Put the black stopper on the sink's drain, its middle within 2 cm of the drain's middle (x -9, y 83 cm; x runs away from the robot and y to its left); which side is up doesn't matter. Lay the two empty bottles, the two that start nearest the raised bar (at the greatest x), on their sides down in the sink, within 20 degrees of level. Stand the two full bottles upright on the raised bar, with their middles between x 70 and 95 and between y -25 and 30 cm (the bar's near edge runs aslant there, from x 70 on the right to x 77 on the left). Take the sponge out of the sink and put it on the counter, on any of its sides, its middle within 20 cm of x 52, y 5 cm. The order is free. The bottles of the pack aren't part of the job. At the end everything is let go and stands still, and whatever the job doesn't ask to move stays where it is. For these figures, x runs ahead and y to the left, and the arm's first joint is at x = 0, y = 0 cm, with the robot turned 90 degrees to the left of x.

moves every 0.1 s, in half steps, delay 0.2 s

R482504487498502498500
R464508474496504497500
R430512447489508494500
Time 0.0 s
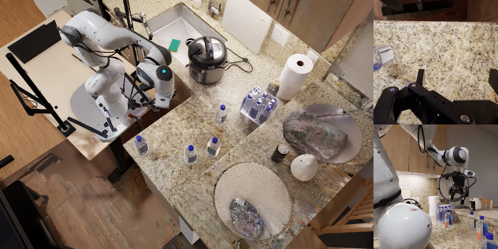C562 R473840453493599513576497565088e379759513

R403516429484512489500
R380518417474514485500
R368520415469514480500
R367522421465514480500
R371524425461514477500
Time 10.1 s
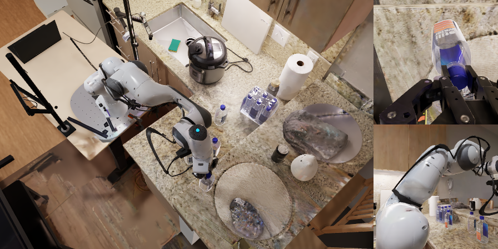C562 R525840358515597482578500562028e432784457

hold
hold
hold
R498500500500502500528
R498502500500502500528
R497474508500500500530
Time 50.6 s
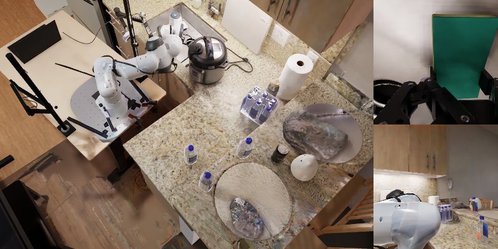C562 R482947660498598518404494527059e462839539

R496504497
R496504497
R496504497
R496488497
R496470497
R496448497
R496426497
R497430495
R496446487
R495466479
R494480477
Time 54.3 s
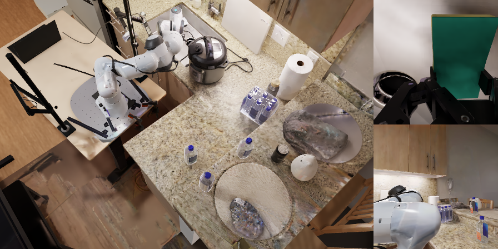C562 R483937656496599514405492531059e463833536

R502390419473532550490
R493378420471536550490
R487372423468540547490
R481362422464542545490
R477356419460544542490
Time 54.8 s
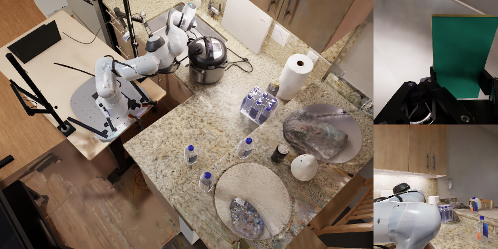C562 R485921642469595501420474554059e465829532

R477350411455544537490
R478346405450544530490
R481346397448540522490
R482348391445534513490
R484354382444528505490
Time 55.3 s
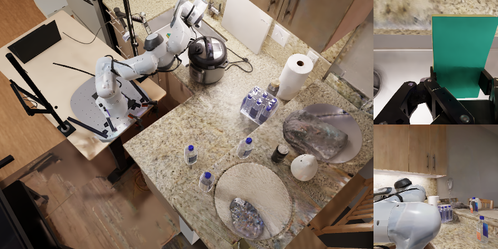C562 R483896625446583488446478581059e464822530

R487360374443524498490
R490368366445520491490
R492376359445516487490
R493384351446514483490
R492392342446512481490
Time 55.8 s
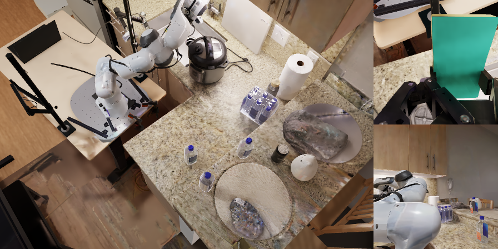C562 R482869602443575467464512592059e461808525

R491400336448514481490
R490406332450514481490
R490412330454518482490
R489416328456520482490
R487422325460524485490
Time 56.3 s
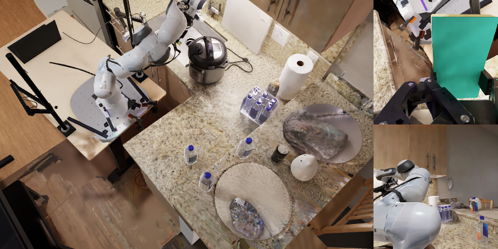C562 R484852578449571451475542587059e457795517

R486426323464528488490
R484434323467534490490
R484440323471538493490
R486454323475542494490
R487466325475544494490
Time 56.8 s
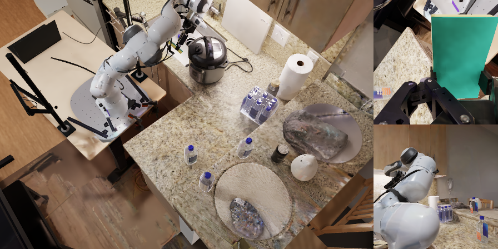C562 R487838547447564445495563577059e448781503

R493486328477548492490
R498502333479548490490
R508530343482548485490
R517552351483546479490
R528574361484542473490
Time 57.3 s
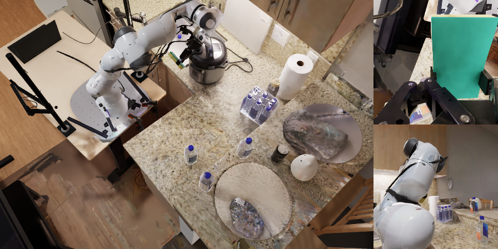C562 R491833510436561454525574563059e437773491

R533590366485538469490
R537602377486536465490
R538610383486536463490
R537618391487536459490
R538622395489536456490
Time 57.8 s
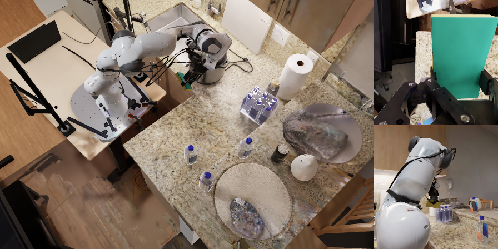C562 R501849485439571465556570545059e433772483

R536626399490536452490
R533628400490538450490
R528624405491540448490
R526622409491542448490
R520616416493542448490
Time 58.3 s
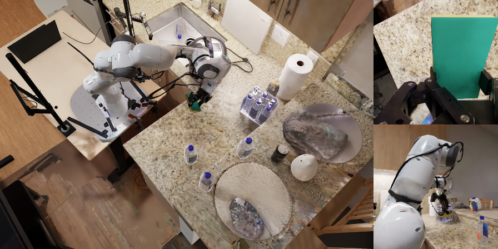C562 R513873465458587474585548523059e429772476

R517614422495544448490
R512608431496542451490
R506602438498540451490
R502594450501536458490
R501590460504532462490
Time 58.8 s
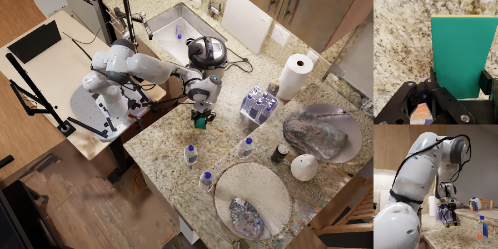C562 R521891450482596479598518498059e426772471

R498582473505526470490
R497576483506520477490
R495564495507514485490
R494554501506508491490
R493538505505504497490
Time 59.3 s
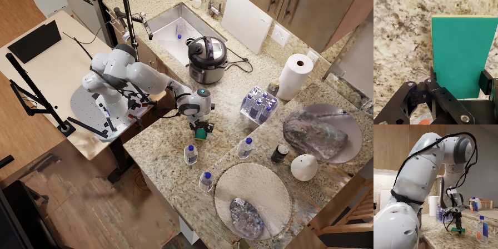C562 R523905441501598480598495480059e425774466

R492526509
R492520509
R494516509
R493516507
R493516507
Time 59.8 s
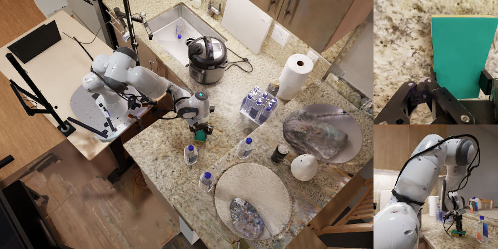C562 R523908441502598481597494478059e426775464

R493514507
R493512505
R495508503
R498502502
hold
hold
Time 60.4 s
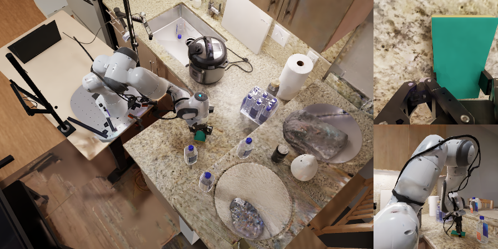C562 R523910442502598482597494478059e426776463

R498502502500500500521
R498504502500500500521
R497478506500500500521
R497450508500500500514
R493404503491502503512
R486362498483500507508
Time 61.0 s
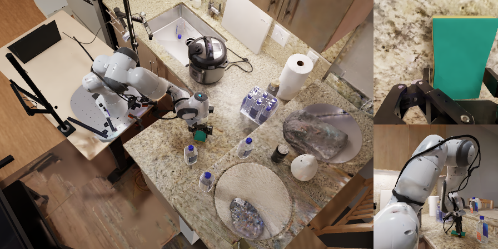C562 R523910442502598482597494478078e426775464

R471340481467500515506
R460332471456500521500
R453342464449502524500
R456354460447504525500
R461366457445506523500
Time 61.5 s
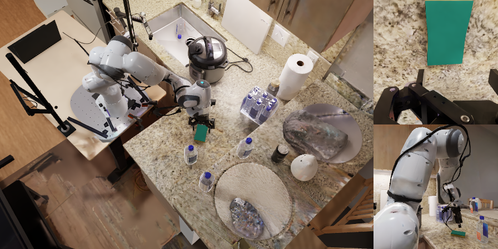C562 R523889439499595468597494477088e421768475

R463374455445508523500
R466386452448508522500
R468394452450510520500
R470414450457510517500
R470430448461510516500
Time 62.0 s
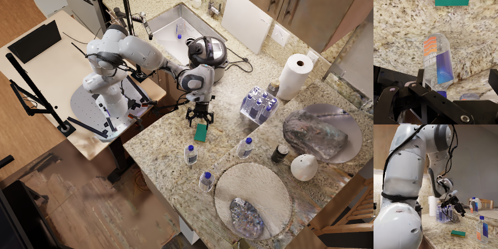C562 R516865431486575435597498476088e418763487

R472456449471508513500
R474480449480508511500
R482492464488506508500
R487498480495506507500
R491498494497504506500
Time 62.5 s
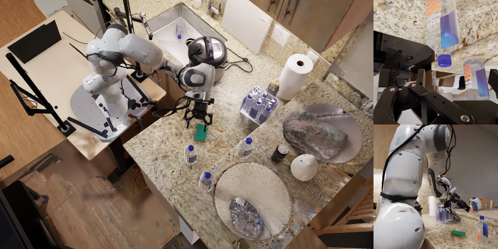C562 R513857422480561423596498474088e418763487

R494494501499504506500
R494492501499504506500
R492492501499504506500
R496492499
R500496500
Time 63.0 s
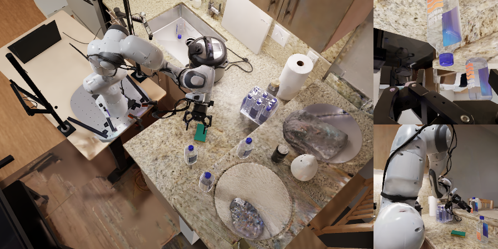C562 R512858421478560423596499473088e419764487

hold
hold
hold
hold
hold
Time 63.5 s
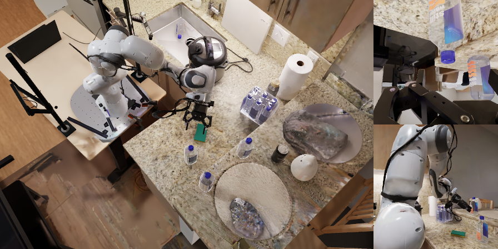C562 R512857420477559423596500471088e419764486

hold
hold
hold
hold
hold
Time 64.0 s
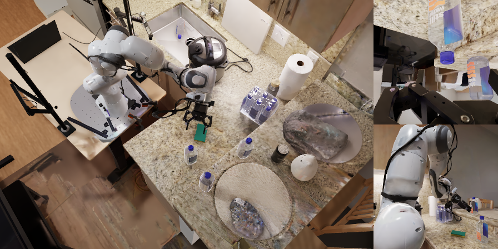C562 R512857421477559423596501472088e420764486

R488514476
R480530452
R480532450
R480546438
R483556430498494498500
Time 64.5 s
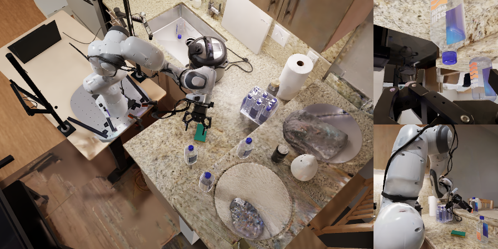C562 R510858418475560424595501470088e420764485

R485558433499494496500
R486556437499494496500
R492546452499496494500
R496536465497496493500
R501524480497496493500
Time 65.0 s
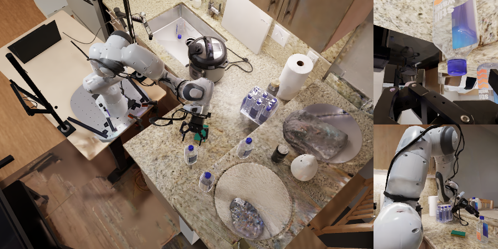C562 R506866407474560424595504470088e421766480

R504514489495496491500
R505510493495496491460
R505508495495496491460
R505508495497496491460
R505508495497496491460
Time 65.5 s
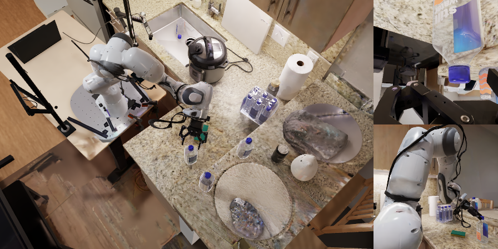C562 R506869404474560424595504471074e421767477

R501508496497498493460
R496504497497500495460
R496502499498500498460
R498498500500500500467
R496498501500500500469
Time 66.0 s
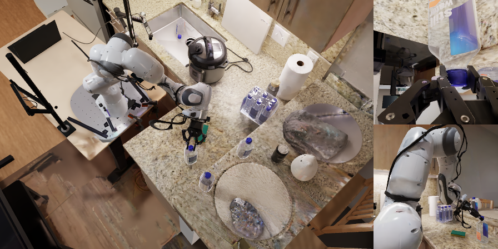C562 R506870403477560423596500472031e421767477

R496498501500500500469
R498498502500500500469
hold
hold
hold
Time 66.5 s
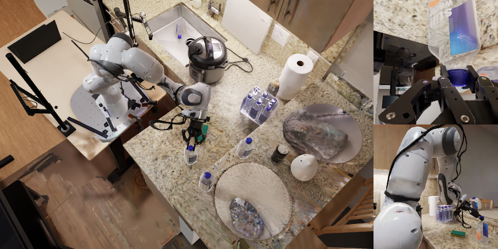C562 R506870404477560423596500472031e421767478

hold
R498476500
R500454500
R500428500
R500410502
R499428504
R502452502
R504480503505498505490
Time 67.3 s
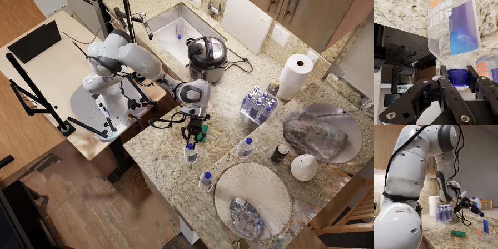C562 R506862403478559422596498471031e419765481

R504498503505498505490
R504502503505498505490
R504502503505498505490
R504502501505498505490
R506500501
